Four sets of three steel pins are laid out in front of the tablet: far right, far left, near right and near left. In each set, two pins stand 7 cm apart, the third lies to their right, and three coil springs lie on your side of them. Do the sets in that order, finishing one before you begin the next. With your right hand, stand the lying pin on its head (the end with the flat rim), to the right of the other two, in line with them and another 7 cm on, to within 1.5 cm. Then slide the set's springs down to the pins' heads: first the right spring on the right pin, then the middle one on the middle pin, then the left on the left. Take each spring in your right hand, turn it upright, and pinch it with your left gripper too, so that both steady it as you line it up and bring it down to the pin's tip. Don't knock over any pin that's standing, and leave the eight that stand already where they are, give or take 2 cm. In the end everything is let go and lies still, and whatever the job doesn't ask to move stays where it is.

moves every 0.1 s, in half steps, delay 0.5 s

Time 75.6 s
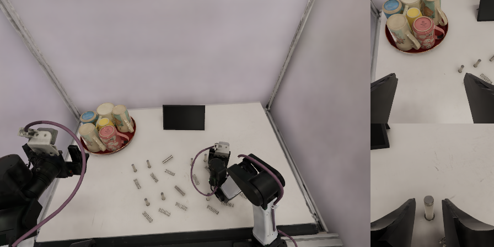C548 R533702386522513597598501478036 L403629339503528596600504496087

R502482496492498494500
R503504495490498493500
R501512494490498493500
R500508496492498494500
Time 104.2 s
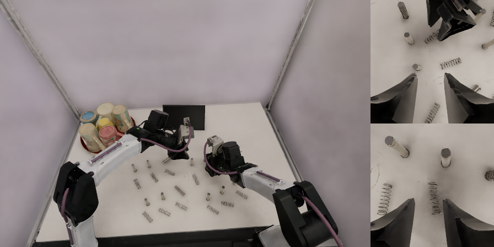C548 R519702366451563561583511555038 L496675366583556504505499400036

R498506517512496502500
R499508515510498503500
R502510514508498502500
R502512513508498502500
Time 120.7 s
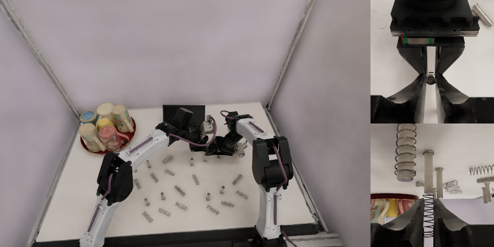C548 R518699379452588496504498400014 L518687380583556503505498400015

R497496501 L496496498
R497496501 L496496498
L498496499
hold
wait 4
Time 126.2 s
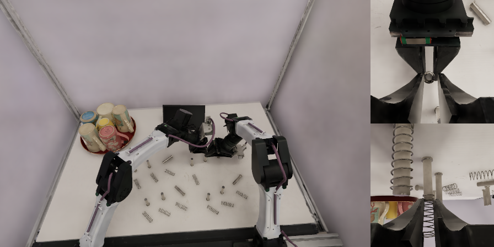C548 R518702379452588496504498400014 L518688379584555501503496400021

R493498501 L495512506500494504500
R493498501 L495512506500496504500
R495498502 L495510504
R496498503 L496510503
R496498503 L497510501
R498496504 L498508499
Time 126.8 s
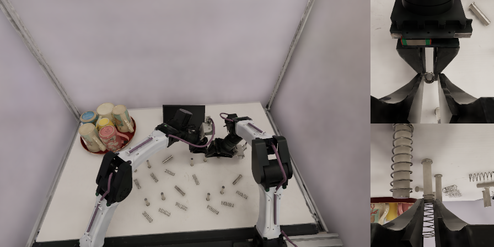C548 R518702379453588496504497400014 L518688380584555501503497400021

R499496502 L498508499
R502496501 L498506499
hold
hold
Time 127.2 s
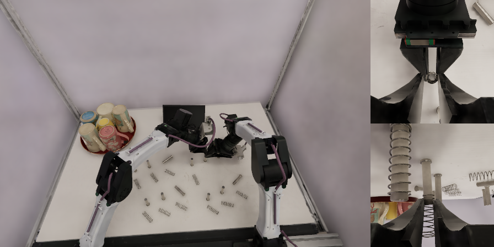C548 R518702378451587495504496400014 L517688380583556503505498400021

hold
hold
L500496500
L500496500
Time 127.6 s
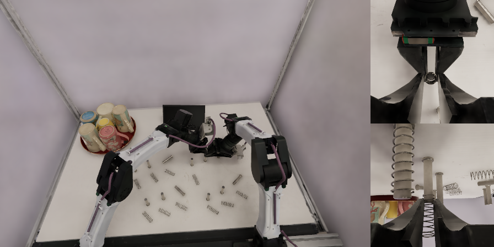C548 R518702379451587495504497400014 L517690380583556503505497400021

L500496500
L502494501
L502494501
L502494501
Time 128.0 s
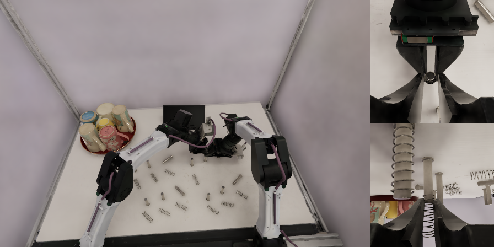C548 R518702379451587495504497400014 L517690380583556502505497400021

L502496501
L502496501
L502496501
R500500500 L500502496497500501492
R500504500 L496510491495502502492
L496514491492502503494
R500504500498500499490 L496514491492502503500
R500506500 L496514491494502503500
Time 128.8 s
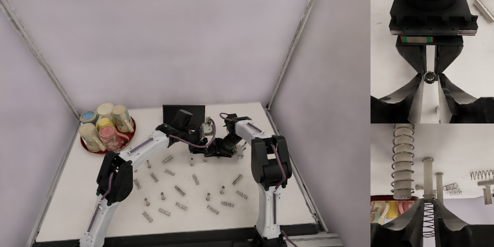C548 R518702379451587495504497400014 L517690380582557502505497400021

R500506500 L497516489495502502500
R502504501498500499533 L496518491494502503500
R502502501498500499533 L496522491492502503500
R502498501498500499530 L496528491492502503500
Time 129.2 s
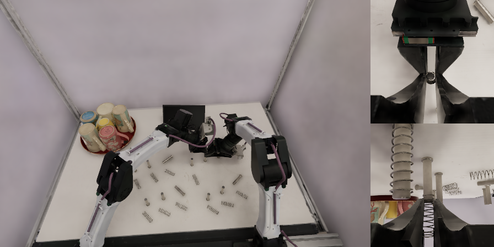C548 R518702379451587495504497400014 L517689380583556502505497400015

R503498499 L497530492492502503500
R508488497 L497532492492502503500
R513478496 L497536492492502503500
R526470498 L501538494494502503500
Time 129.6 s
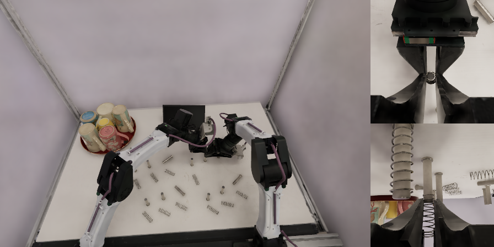C548 R517702379451587495504497400030 L517690380582557502505496400015

R538466497 L502536496
R551466497 L503534499
R558468496 L504528500498500499500
R542478493 L504520500
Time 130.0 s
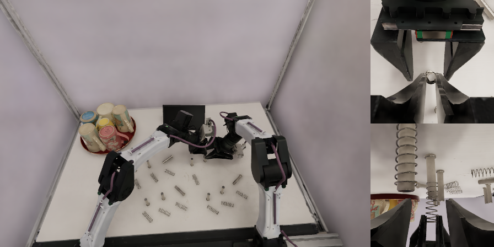C548 R517701380451587496504498400046 L517692380582558501505494400015

R526488489 L504518500
R511496488 L502520496
R506496489 L497526492497502501500
R504496493 L497524492
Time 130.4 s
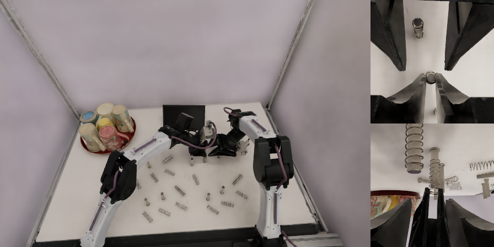C548 R521696381451587496504497400046 L517697380580559499505492400015

R505496494 L497520492
R505496496 L497520492
R504496497 L497520492
R504496497 L497518492
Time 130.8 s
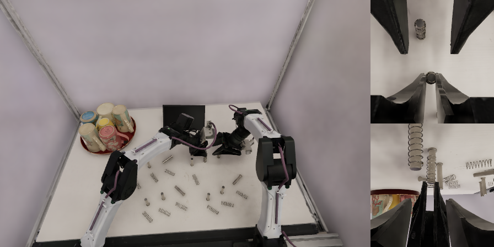C548 R526694380451587495504497400046 L517698381581559500505493400015

R504498500 L497518492
R504498500 L497516492496500500522
R503498499 L499514493497500501522
R503498499 L500504496497500501517
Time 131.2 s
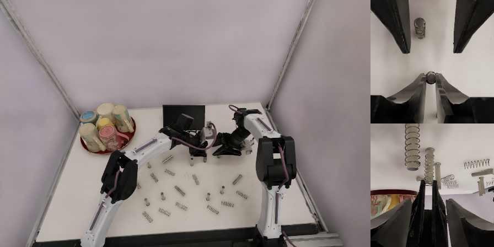C548 R526694380451587494505496400046 L517699380581559500505493400015

L503492499
L503474499
L502462501
L494444499
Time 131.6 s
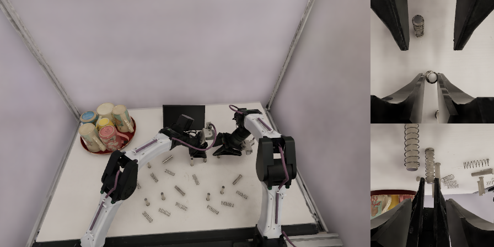C548 R526694380451587494505496400046 L517700380581559500505492400019

L488426501
R495492497510492494500 L476418499
R488484494520482488500 L464408499
R485484494530472482500 L452390497506496497500
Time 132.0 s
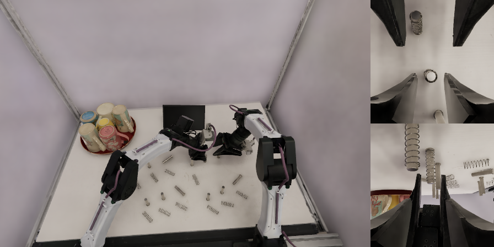C548 R526694380451587494505496400046 L516701379580560499505491401036

R480484494536466478500 L444366496510490494500
R481496497535466480500 L436348489515484492500
R486506502531470480500 L428354483515478492500
R492510507530472482500 L425370484514472494500
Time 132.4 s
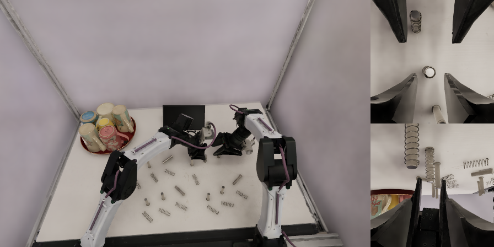C548 R527693379452587495505497400046 L515699379579561497506488401036

R493510510523480485500 L445406496513474496500
R494508511525480486492 L444418503513470498500
R490504511525478486492 L441422505513466498500
R488504510528476485494 L426418500512460499500
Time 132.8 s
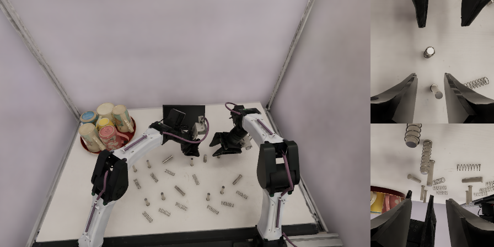C548 R524689377460591501520509402046 L506689379579561501510488401036

R487502511524480488500 L437414503515466497500
R489504512527480487500 L435400507518464496500
R489504512528478485500 L435402504518462496500
R488506514531476484500 L424414499514458498500
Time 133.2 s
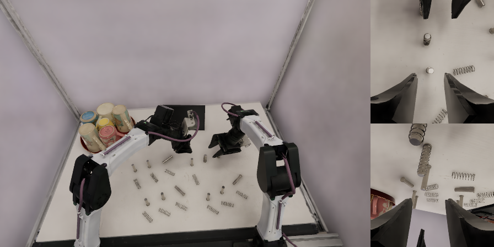C548 R524690376465594505530516406042 L498679376580560510520490402036

R485504512537470481500 L420416499514458498500
R484504514542468479500 L421414500515458497500
R484504514546464477500 L444430503513468498500
R484502519548464477500 L464450504510476498500
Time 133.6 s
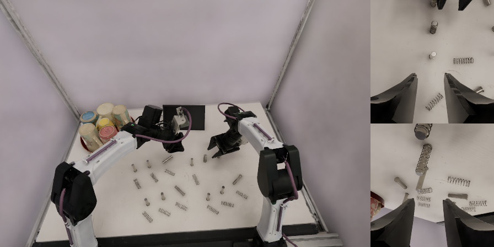C548 R523690374470595510540522411039 L488671374577559523533492406036

R484502523549462476500 L481466506509484500500
R484504523549462476500 L487476507507488499500
R483504525550462474500 L488476505507490499500
R481502524551462475500 L491474504507492499500
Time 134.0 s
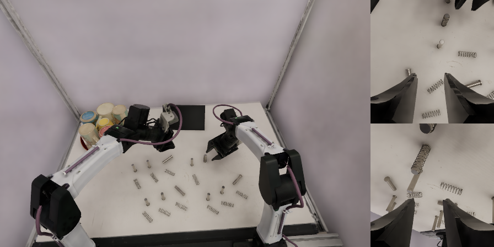C548 R521691372475595518554529421039 L478663373573558536548495412036

R480500526553464476500 L492472503507494499500
R479498527553464476500 L495474502508496497500
R478496529553464476500 L497478501505498498500
R477496531555464477500 L499488502
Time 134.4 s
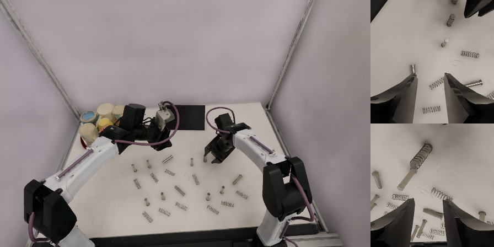C548 R520692370480594528568534435039 L476661373571558540552496415036

R476496528555464477500
R475494527554464478500 L502504501
R470490527554464478500 L502504501
R467488528556464479500 L502504501
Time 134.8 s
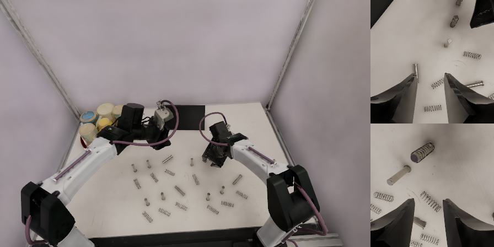C548 R518694367484589542584535459039 L475659374570557544555498416036

R466490525556464479500 L502504501
R465488524556464479500 L502504501
R462488521558464480500 L502504501
R459486519557466482500
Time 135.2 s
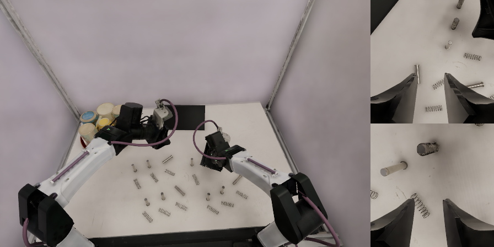C548 R516697364484583554594530482039 L475657373570556545555499416036

R454486514556468484500 L502504501
R452484514551472488500 L502504501
R457480518547478493500
R460476520539486498500
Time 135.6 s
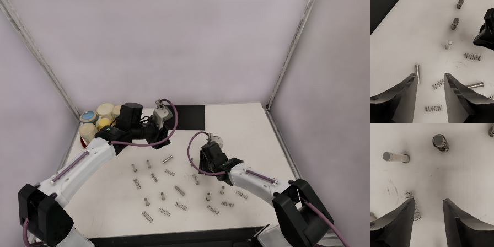C548 R513700362481574564598520506039 L475657373570556545555499416036

R465474520533492501500
R466478518527496505500
R468484513522498505500
R472490510518500505500
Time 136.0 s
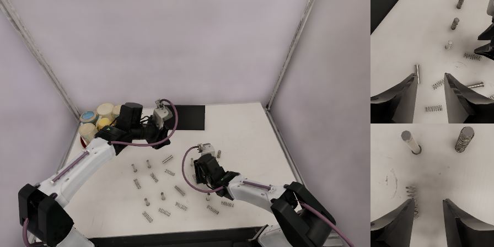C548 R509704358475565571596507527039 L475657373570556545555499416036

R475494509516500504500
R475496509514500503500
R478498511514500503500
R482496513512502504500
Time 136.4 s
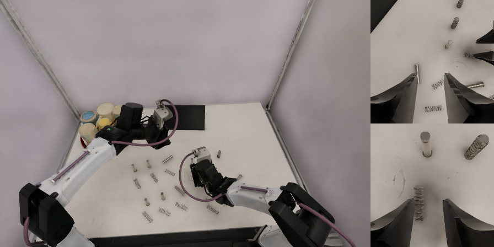C548 R506703357472559576594502534039 L475658374569556545555499416036

R485498515510502503500
R485498515510502503500
R485498515510502503500
R485498515507502504500
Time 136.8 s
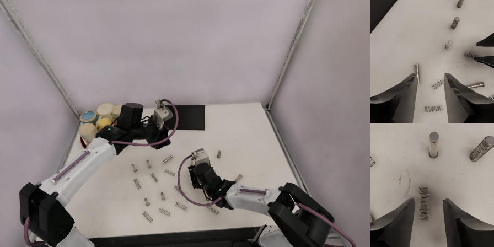C548 R505703356471556577594501535039 L475658374569556545555499416036

R487498511507502504500
R490492511507502504500
R491488509506502505500
R495492506
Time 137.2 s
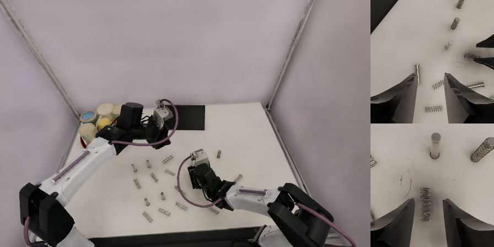C548 R504703356470555578593500536039 L475658374570556545555499416036

R498496504
hold
hold
hold
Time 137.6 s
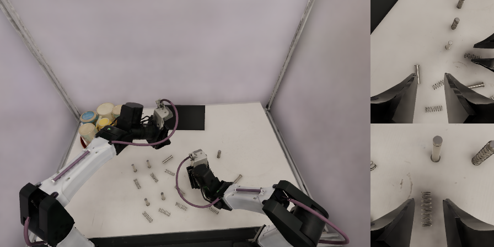C548 R503704357471554579594499535039 L475658374570556545555499416036

R499516497
R496528498498498499500
R496540498
R497546496
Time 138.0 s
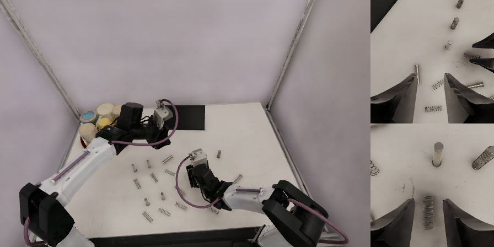C548 R502703358470551581594500535039 L475658374570556545555499416036

R497536496
R494524499503496504500
R493510501503496506500
R493506501503498506500
R494508499501496503492
R495508497499496502492
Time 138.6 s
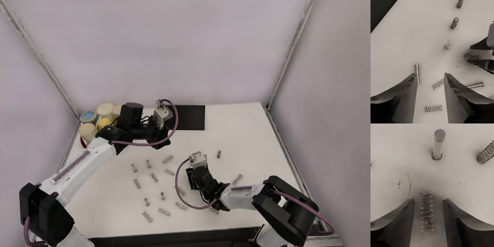C548 R503709358472554579594498535039 L475658374570556545555499416036

R500510496497498501489
R499510493498496499494
R499510493498496499491
R499510493498496499494
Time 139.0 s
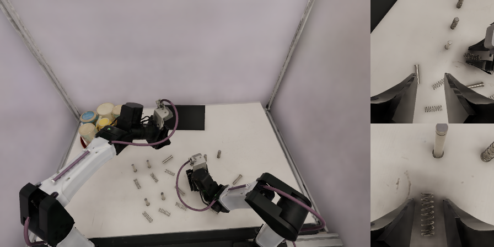C548 R502711358471552580594499535038 L475658374570556545555499416036

R501510494
R502510492
R502510492
R502510492
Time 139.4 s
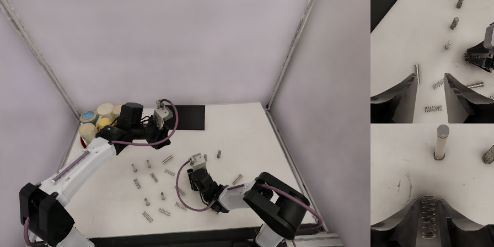C548 R502711359470551581594500535026 L475658374570556545555499416036

R501510494495498497480
R501510494495498497480
R501510494495498497487
R503510495495498497487
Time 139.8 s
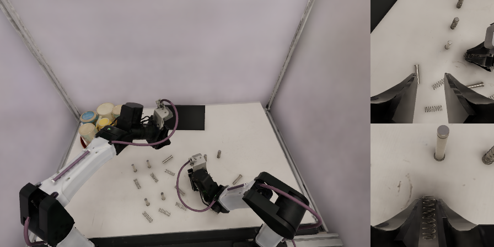C548 R502711359470550581594500535021 L475658374570556545555499416036

R503508495496500498487
R502478496492502498490
R502450496488504501490
R504444497487504500490
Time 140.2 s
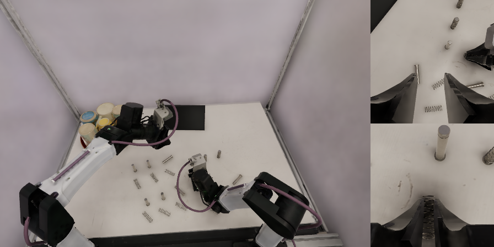C548 R502711359469550581594500535014 L475658374570556545555499416036

R501422507480514508490
R497404523476526517490
R497404532467534519490
R500410530464538522490
R507432522459540522490
R511450514456540520490
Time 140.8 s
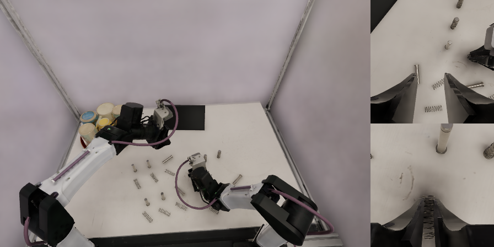C548 R502710356470556577593499537014 L475658374570556545555499416036

R509464514454540519490
R506472514453538516490
R504474513453538516490
R503470515455538517490
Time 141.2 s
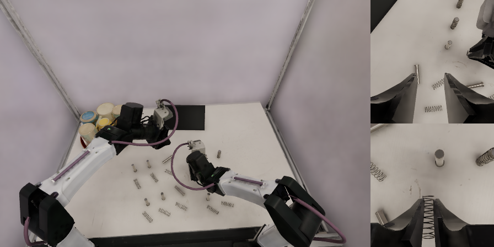C548 R500698360475567570596510525014 L475658374570556545555499416036

R502470517457540518490
R503470515457540518490
R502472517457540518490
R501474516457540518490
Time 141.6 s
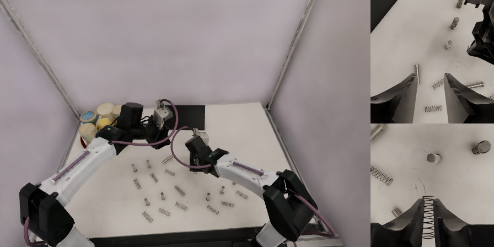C548 R501694362481580556598519505014 L475658374570556545555499416036

R501476516457538518490
R502476514457538518490
R500478513458538516490
R499478515458538516490
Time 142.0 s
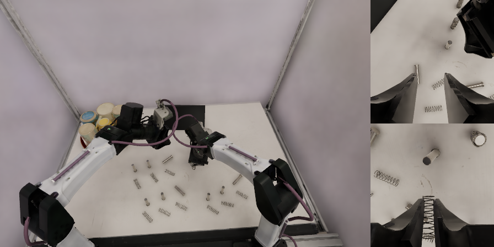C548 R501692365484591539596524484014 L475658374570556545555499416036

R499480515458538516490
R500480513456538515490
R502482514456538515490
R500482513456538515490
